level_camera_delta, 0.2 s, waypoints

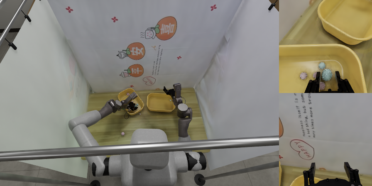R 217 1046 700, -22 28 94, 98 3 22, 70. L -60 1259 643, 56 75 36, 54 -1 -84, 35. Camera 1295, -2 85 53, 100 2 0

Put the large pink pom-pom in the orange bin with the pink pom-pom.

L493464487500500501502
